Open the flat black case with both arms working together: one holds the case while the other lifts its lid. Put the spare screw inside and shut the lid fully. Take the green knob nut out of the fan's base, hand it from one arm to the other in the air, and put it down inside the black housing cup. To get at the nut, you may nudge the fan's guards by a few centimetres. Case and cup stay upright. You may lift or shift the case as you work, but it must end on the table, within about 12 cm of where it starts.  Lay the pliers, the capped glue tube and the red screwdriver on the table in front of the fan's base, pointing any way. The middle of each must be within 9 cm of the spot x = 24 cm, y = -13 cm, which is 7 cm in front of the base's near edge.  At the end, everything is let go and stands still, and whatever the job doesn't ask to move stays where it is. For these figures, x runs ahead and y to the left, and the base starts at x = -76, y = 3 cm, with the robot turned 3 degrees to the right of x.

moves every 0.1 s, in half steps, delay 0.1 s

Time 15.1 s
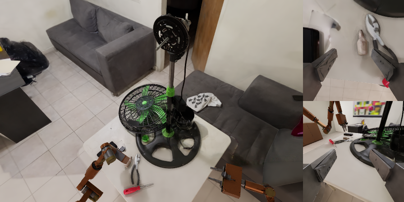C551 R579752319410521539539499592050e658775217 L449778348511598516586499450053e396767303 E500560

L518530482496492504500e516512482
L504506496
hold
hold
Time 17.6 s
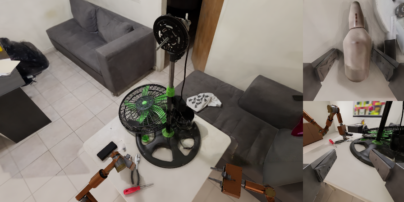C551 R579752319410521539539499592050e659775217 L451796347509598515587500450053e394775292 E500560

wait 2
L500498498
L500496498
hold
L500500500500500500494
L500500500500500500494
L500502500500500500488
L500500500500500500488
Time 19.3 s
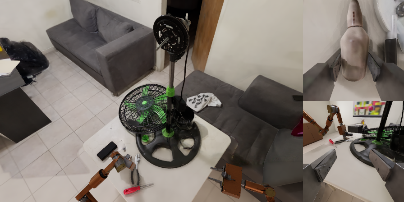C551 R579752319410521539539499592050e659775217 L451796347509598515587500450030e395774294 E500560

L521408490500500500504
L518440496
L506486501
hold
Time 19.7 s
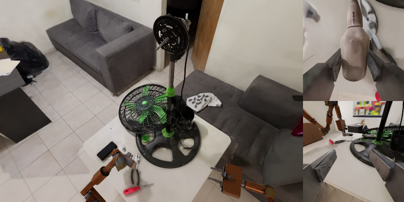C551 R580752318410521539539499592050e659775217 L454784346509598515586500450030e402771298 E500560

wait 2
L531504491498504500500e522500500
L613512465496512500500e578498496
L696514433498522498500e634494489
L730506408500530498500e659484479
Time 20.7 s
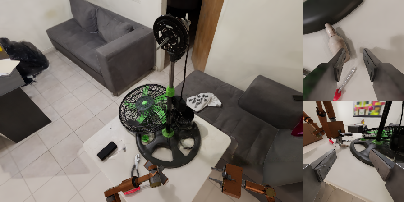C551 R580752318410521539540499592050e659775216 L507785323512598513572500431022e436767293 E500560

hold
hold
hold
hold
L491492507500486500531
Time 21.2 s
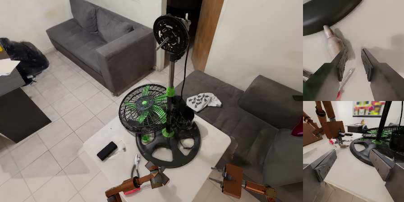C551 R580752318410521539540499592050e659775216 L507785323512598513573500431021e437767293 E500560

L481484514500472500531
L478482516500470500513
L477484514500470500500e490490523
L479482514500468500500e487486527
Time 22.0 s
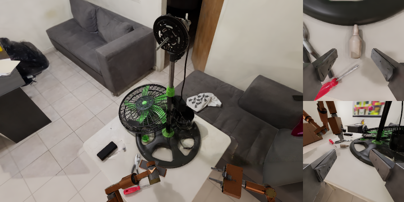C551 R580752318410521539540499592050e659775216 L499780329506599516593500463052e436766296 E500560

hold
L504530500e487512491
L506590497500506500500e461532472
L501602494500508500500e454536466
L497552494e476518482
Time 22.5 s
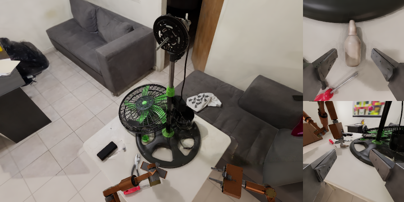C551 R580752318410521539540499592050e659775216 L500793328507599516591500459052e433769293 E500560

L496512498
hold
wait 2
L500500500500500500494
L500500500500500500494
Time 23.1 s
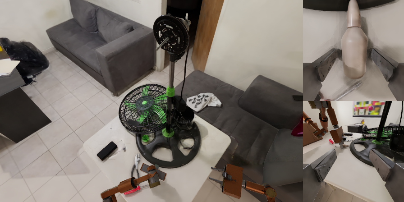C551 R580752318410521539540499592050e659775216 L500795328507599516591500459049e430771292 E500560

L500500498500500500488
L500500500500500500488
L500500500500500500488
L500500500500500500488
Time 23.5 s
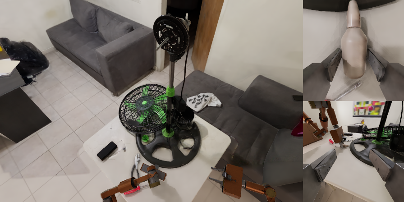C551 R580752318410521539540499592050e659775216 L500795328507599516591500459032e430771292 E500560

L500500500500500500489
L500500500500500500490
L500500500500500500491
L500500500500500500494
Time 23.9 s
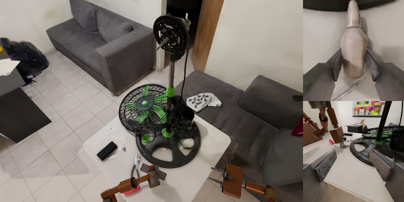C551 R580752318410521539540499592050e659775216 L500795328507599516591500459029e431770292 E500560

L500500500500500500494
L509454493500500500504
L519408486
L517440492
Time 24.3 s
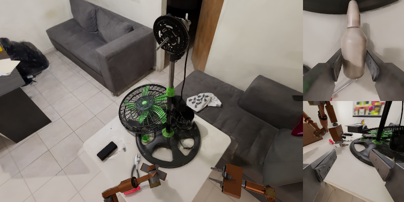C551 R580752318410521539540499592050e659775216 L501786327506599516591501459029e433769293 E500560

L506484499e504488516
Le493494511
hold
hold
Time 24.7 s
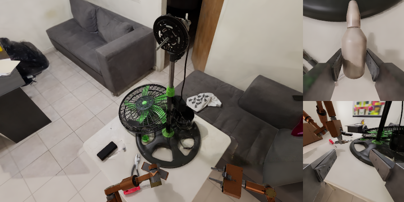C551 R580752318410521539540499592050e659775216 L502783326507599516591500459029e436766296 E500560

L506502497500510500500e498498504
L519504490500538500500e491494513
L525506485500556500500e488492519
L517506488500544500500e489494515
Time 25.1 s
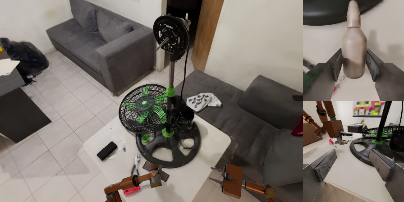C551 R580752318410521539540499592050e659775216 L506784324511599513578500438029e435765297 E500560

L506502495500516500500e495496507
hold
hold
hold
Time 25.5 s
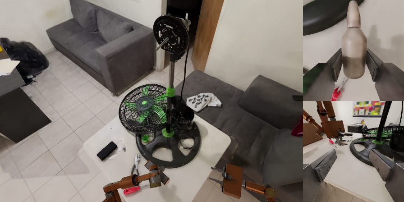C551 R580752318410521539540499592050e659775216 L506784324512599513573500432029e433766298 E500560

hold
L502522500e491506495
L500560500e476520482
L498566498e474522481
L496534498e487510489
L498508500
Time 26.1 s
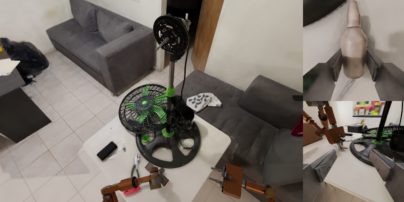C551 R580752318410521539540499592050e659775216 L506795324511599512573500432029e430768296 E500560

hold
hold
hold
L500500500500502500518
L500500500500502500518
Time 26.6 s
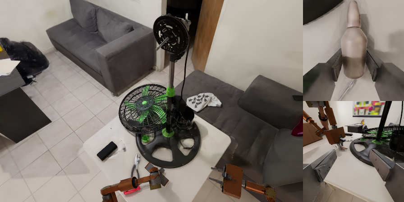C551 R580752318410521539540499592050e659775216 L506795324512599513573500432040e430768296 E500560

L500500500500500500505
hold
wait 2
L500450500
L500402500
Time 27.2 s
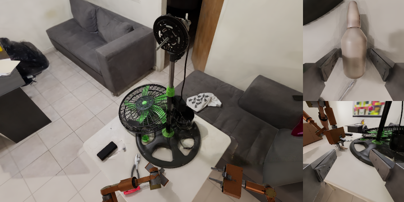C551 R580752318410521539540499592050e659775216 L506791323511599512573500431046e431767297 E500560

L502436500
L502484502e503488514
Le495494511
hold
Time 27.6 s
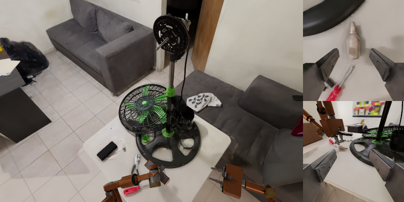C551 R580752318410521539540499592050e659775216 L507782324512598513573500431046e434764300 E500560

hold
hold
L455502529500476500500e476508500
L346504588498424500500e419530498
L258506615498390502500e379540494
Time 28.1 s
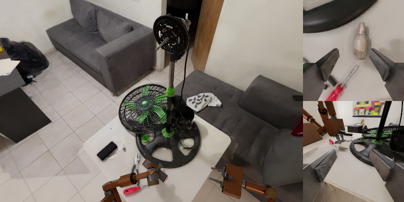C551 R580752318410521539540499592050e659775216 L493782333509598515588499453046e428765300 E500560

L289506584500410502500e395530493
L405502534502462502500e451512495
L482502506
L500502500
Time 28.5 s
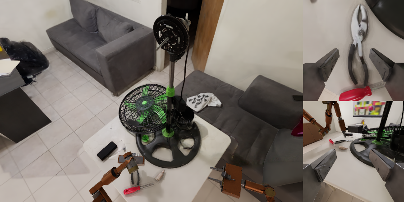C551 R579752319410521538539499592050e659775217 L465783343501599517600501492046e413770299 E500560

hold
hold
L502524500500502500500e489508489
L504572500500506498500e467524469
L504584498498508500500e462526463
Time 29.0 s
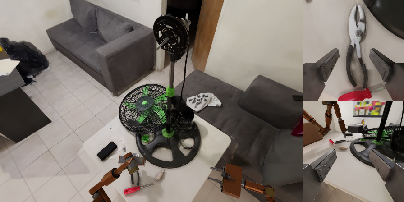C551 R580752319410521539539499592050e659775217 L466789343503598518599499489046e412771297 E500560

L498544496e482512482
L498510498
hold
hold
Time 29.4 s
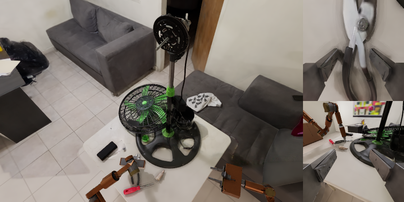C551 R579752319410521539539499592050e659775217 L466795342502599516599500488046e408774294 E500560

hold
L500500500500500500494
L500500500500500500494
L500500500500500500487
L502500500500500500487
L500500500500500500487
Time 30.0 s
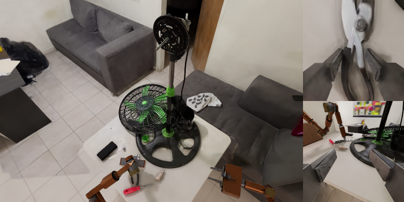C551 R579752319410521539539499592050e659775217 L466795343502599517599500488031e408774294 E500560

L500500500500500500487
L500500500500500500487
L500500500500500500494
L500500500500500500494
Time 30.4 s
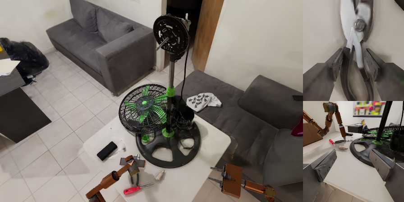C551 R579752319410521539539499592050e659775217 L466795343502599517599500488031e409773294 E500560

L512454495500498500494
L523408490500500500504
L518438494
L506484499
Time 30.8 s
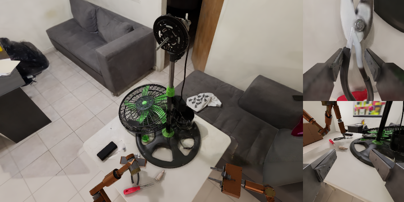C551 R580752319410521539539499592050e659775217 L469783341502598517599500486031e414771297 E500560

hold
hold
hold
L533502491500512498500e514496501
L615502463500542498500e553484505
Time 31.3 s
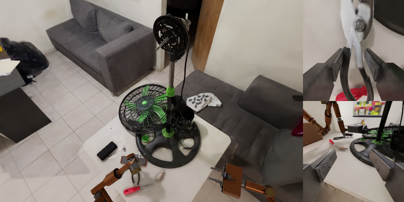C551 R580752319410521539539499592050e659775217 L471784341502599516599500485031e419769298 E500560

L694502425500572498500e595470509
L721502395500586500500e613458505
L692500387500578500500e606458500
L619498420502550500500e568470498
